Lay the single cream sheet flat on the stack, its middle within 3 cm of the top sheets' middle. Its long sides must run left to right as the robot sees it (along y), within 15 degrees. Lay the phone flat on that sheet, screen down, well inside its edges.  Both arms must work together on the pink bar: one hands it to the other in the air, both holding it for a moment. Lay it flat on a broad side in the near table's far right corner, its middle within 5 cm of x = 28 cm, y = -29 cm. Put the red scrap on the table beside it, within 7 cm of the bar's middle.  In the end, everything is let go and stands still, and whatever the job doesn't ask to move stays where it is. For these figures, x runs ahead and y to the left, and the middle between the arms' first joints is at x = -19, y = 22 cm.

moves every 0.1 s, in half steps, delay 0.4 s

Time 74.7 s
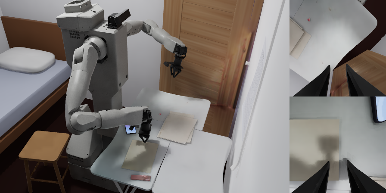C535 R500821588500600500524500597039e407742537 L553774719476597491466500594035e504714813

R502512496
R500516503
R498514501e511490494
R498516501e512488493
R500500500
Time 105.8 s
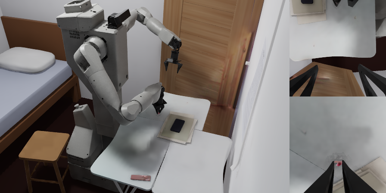C535 R524820659500600501591499542018e465754568 L551770728486594468409500541089e490692825

R476498405e440468443
R474500402e435468446
R473498395
R479496426
R477500410
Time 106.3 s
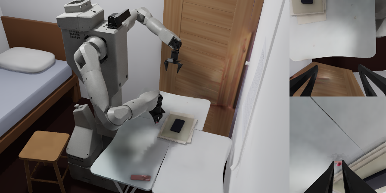C535 R518820626500600499591500541018e448745548 L551770728486594468409500541089e490692825

R475498401
R469496376
R465500354498502501490
R467500360
R467498367e420458473
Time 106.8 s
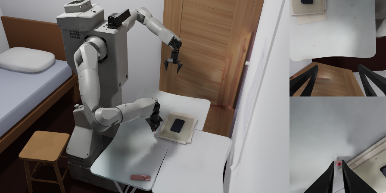C535 R514819608501600501590499543018e434738538 L551770728486594468409500541089e490692825

R466498368e422462479
R461504369
R457506370
R464500369
R467498370
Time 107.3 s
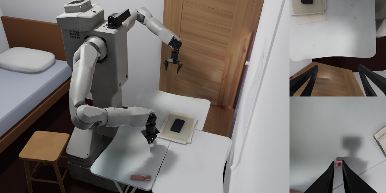C535 R507818575502600501590498543017e416726529 L551770728486594468409500541089e490692825

R473496380
R475496391499500498490
R482502413
R486508431
R494518462
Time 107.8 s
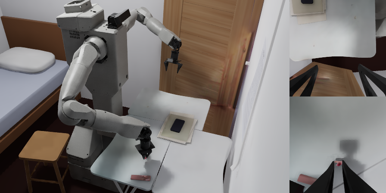C535 R498819544500600501590499543017e402717525 L551770728486594468409500541090e490692825

R500526490
R504526505
R502524513e505522506
R503514510e501518504
R498510507
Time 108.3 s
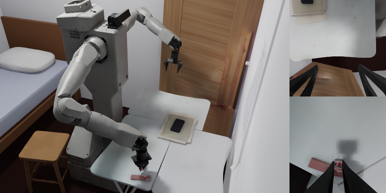C535 R494821525501600499591499542017e398713524 L551770728486594468409500541090e490692825

R495508506
R502502506
R504500505
R504500505
hold
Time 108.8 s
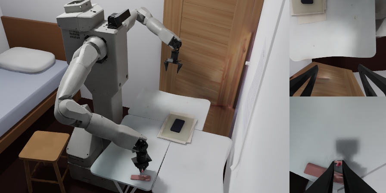C535 R494824526502600500591499542017e398716525 L551770728486594468409500541090e490692825

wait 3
R500500500500500500517
R500500500500500500517
R500500500500500500515
hold
hold
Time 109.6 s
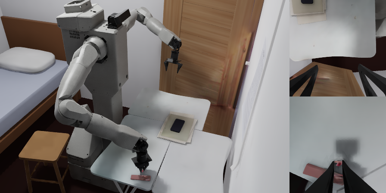C535 R494825526501600501591498542018e399716525 L551770728486594468409500541090e490692825

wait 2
R500484500
R500470500
R502440499
R501414492
R506408488
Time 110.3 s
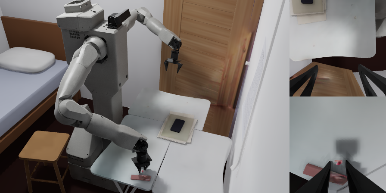C535 R494825526501600500590499543033e398716525 L551770728486594468409500541090e490692825

R504416489
R501442494
R499458498
R499478496
R500490500
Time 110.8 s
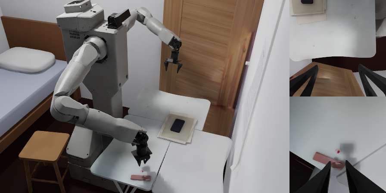C535 R494810527501600501590499543033e395710524 L551770728486594468409500541090e490692825

R500496497
R500496497
R500496497
R500496497
R500496497
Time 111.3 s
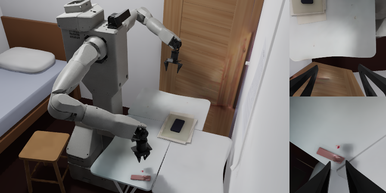C535 R494803527501600501590499543033e393707524 L551770728486594468409500541090e490692825

hold
hold
hold
hold
hold
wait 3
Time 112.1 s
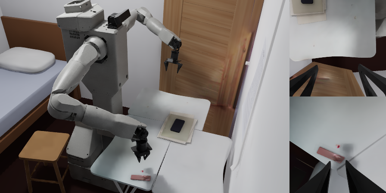C535 R494803527501600501590499543033e393707524 L551770728486594468409500541090e490692825

hold
hold
hold
hold
hold
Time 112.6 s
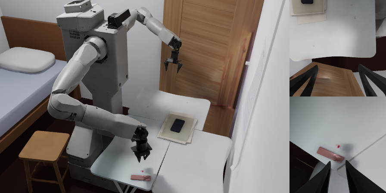C535 R494803527501600501590499543033e393707523 L551770728486594468409500541090e490692825

hold
hold
hold
hold
hold
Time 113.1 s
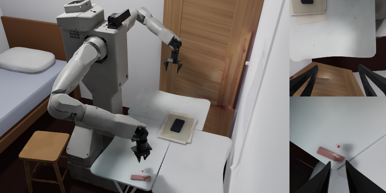C535 R494803527501600501590499543033e393707523 L551770728486594468409500541090e490692825

done
